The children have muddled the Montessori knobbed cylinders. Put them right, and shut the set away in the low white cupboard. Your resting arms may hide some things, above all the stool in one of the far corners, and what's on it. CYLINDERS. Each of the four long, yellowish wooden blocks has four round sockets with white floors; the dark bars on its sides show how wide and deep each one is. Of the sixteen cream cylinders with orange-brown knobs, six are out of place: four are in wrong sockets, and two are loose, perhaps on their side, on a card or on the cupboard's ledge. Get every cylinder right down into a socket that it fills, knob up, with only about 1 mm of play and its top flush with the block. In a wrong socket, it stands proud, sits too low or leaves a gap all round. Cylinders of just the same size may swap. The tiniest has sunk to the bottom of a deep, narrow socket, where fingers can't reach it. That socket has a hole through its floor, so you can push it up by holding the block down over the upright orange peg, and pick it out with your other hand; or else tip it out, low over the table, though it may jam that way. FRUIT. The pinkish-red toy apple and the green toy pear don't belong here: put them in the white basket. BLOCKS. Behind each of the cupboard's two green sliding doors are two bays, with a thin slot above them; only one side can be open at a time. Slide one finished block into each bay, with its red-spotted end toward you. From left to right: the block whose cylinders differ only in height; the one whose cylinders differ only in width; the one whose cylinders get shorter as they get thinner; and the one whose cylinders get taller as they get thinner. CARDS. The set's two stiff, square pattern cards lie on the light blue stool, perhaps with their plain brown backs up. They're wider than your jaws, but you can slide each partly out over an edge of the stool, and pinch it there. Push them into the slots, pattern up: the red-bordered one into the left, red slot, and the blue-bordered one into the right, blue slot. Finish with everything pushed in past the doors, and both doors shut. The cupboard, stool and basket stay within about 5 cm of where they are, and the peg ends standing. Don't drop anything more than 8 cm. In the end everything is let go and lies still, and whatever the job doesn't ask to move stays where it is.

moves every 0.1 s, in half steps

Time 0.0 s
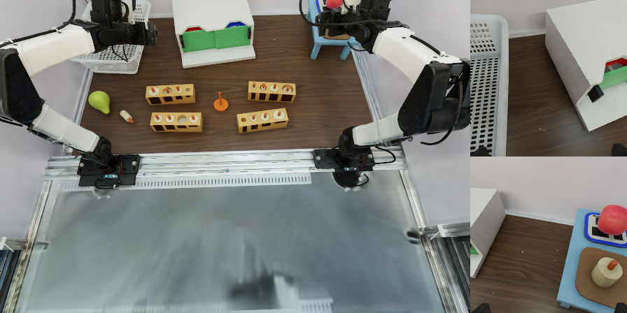C567 R574630430477544587596499526090 L418641427515559579599496485089

R489508483491502505500 L508508472492500499500
R476516468484504508500 L513516444486500499500
R465524449475506513500 L520522418479502500500
R457522437472506516500 L518518404477500498500
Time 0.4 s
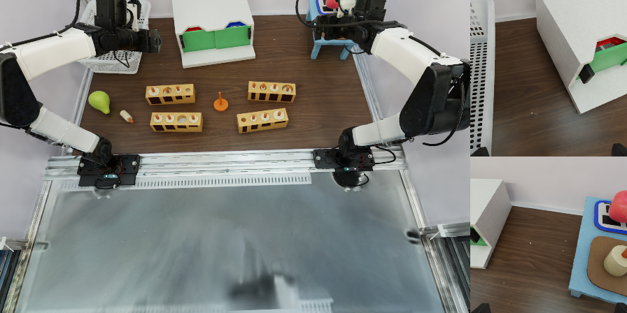C567 R570633427475549583596503527090 L421645422516564575598495483089

R463520434470510514500 L513510406477498498500
R466524432469512513500 L508514407477496501500
R465530430465514511500 L507524405474496503500
R464528429466514510500 L507528405475498505500
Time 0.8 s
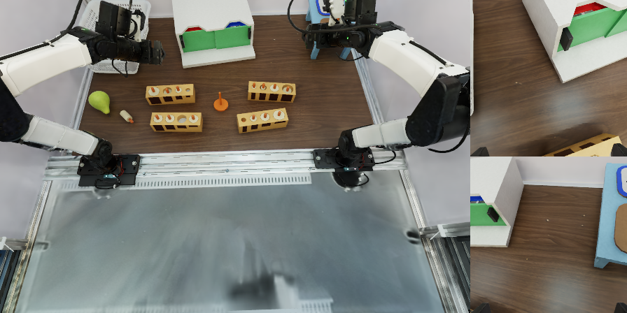C567 R563637417472560575596513525090 L425646408519572567598492480089

R464524426467514507500 L506528404475498508500
R464520426468514506500 L504526405476500509500
R465516427470514504500 L503524407478500508500
R465514427472514500500 L501526408478502511500
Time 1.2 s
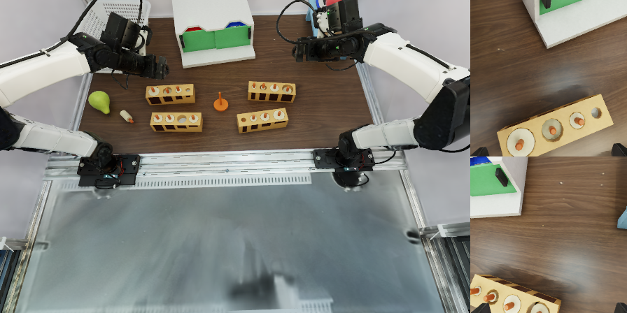C567 R555644405472572563596519521090 L429650394520579557597492477089

R465508430475514498500 L500526406479502512500
R465504433478512495500 L501524408480504514500
R464506436481512493500 L499526409482506515500
R464512436481510490500 L498526410483508517500
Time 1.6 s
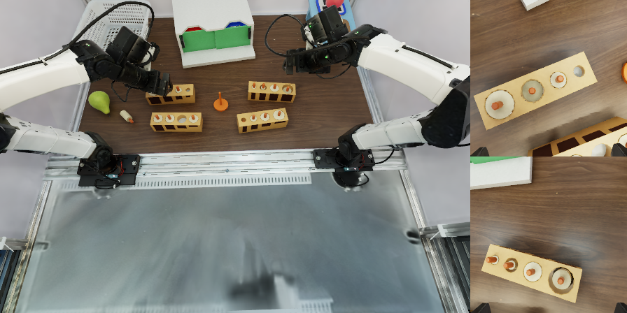C567 R546649392474582551596519518090 L433654378520586546595494469089

R466516437481510487500 L496524417486508517500
R466518437484510484500 L493520430487506516500
R466514437489510483500 L489516444492504515500
R466512440492508484500 L487512456493502514500
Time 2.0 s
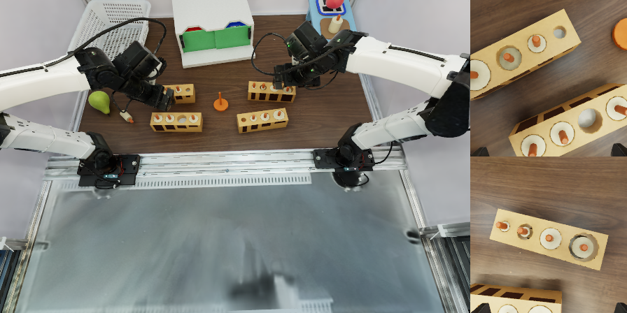C567 R538654380479588542597514519090 L436657367518590539593497462089

R469510448496508483500 L484506472498500510500
R475506458500508484500 L481502487501496507500
R480502467501508486500 L482500497502494506500
R487498475504508489500 L483498501502494506500
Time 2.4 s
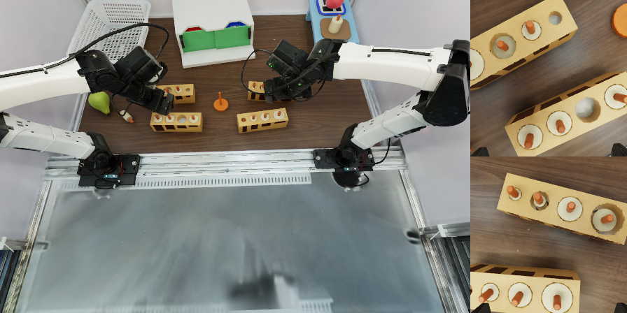C567 R533658371485591538598507521090 L435658365517591537592498461089

R489494483505508491500 L486498502502496506500
R493492488506508492500 L486498502504496505500
R494490492506508492500 L488498502504496505500
R493488495508506494500 L493498501
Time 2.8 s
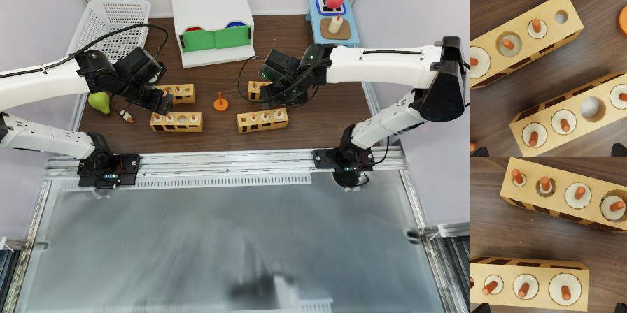C567 R531659367488592537598504520090 L434658365515591538593501463089

R495488497508506494500 L494498500
R495488497508504494500
R495488497508504494500
R496486501508504494500
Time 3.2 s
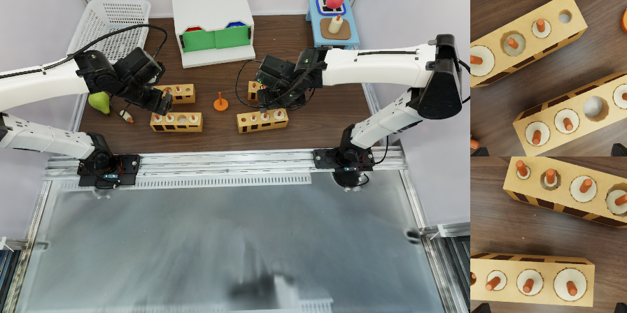C567 R529660365490592537598503520090 L433657365514591539593502463089

R498484504508504494500
R502484509507504496500
R504484507507504496500
R504484507507504496500
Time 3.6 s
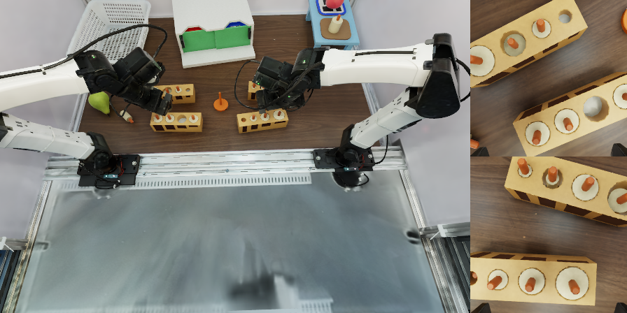C567 R529660365491592538598502520090 L433657365514591539593502463089

R505484509507504496500
R504484507506502498500
R502490506
R503496503
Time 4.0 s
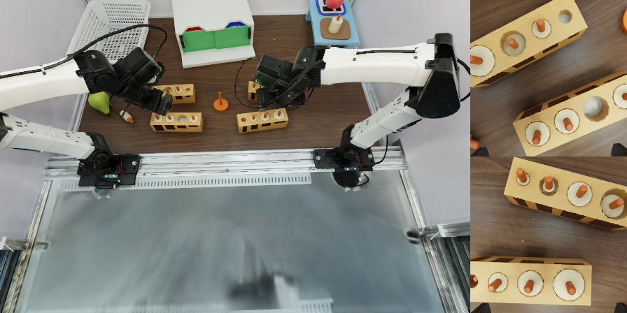C567 R529658366492591540598500519090 L433657365514591539593502463089

hold
hold
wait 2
L472498508499494498500
L443494516499488498500
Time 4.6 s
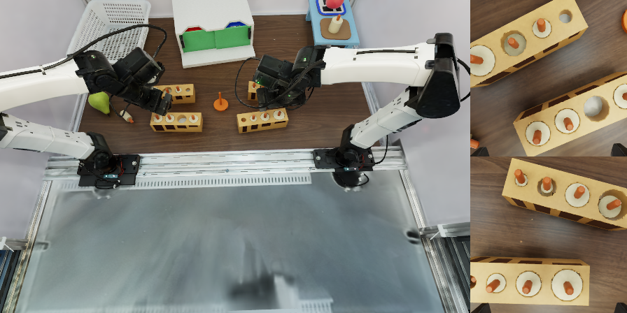C567 R529658366493591541598500519090 L432657365513591539594501465089

L442494515499488498500
L433492514499488498500
L431498511497488500500
L418500514496484501500
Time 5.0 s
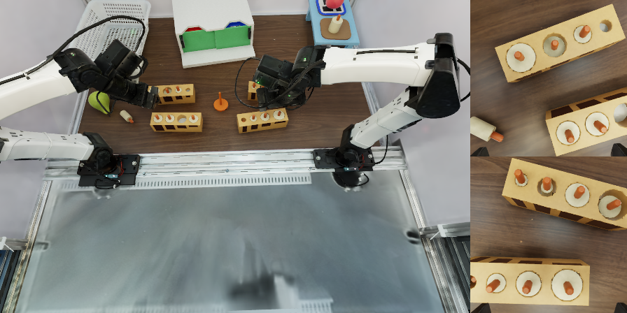C567 R529658366493591541598500519090 L421655369510590543597500476089

L412500516496480501500
L415500514497480500500
L419504513496480498500
L419506513496478498500
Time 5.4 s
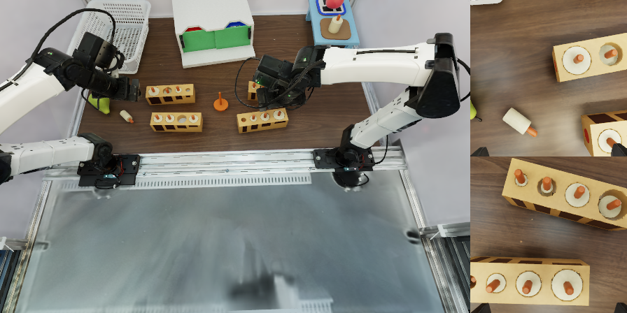C567 R529658366493591541598500519090 L406655373503589545600500494089

L422506516499478498500
L429508515499480498500
L429512518502480499500
L428514524503482497500
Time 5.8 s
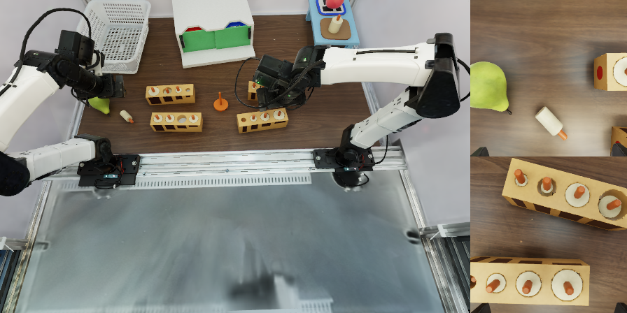C567 R529658366493591541598500519090 L393656374495590543600501509089

L428516529506480498500
L430520532509484498500
L440522534509488498500
L450524534509492498500
